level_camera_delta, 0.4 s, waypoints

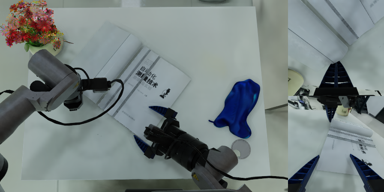R 4 1020 123, -65 58 50, 47 -21 86, 102. L -218 1024 215, 1 100 1, 17 0 -98, 0. Camera 1043, 0 98 21, 100 0 0

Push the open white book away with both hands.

R500501501500500500500 L506500503499501499500
